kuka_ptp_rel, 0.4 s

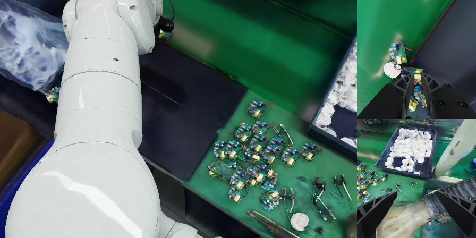R joints -21 12 0 -131 96 37 -20, 357 -316 229, 53 14 -83, 25 -97 -1, 89. L joints 11 -52 70 -33 -78 5 -34, 484 547 28, 21 15 -97, -77 -58 -25, 21. Camera 39 141 805, 31 20 -93, 55 -83 0

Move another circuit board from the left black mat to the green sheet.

L: PTP_REL {A1 -18.34, A2 2.31, A3 3.91, A4 -28.63, A5 4.92, A6 8.07, A7 11.59}
L: GRIP(0.0)
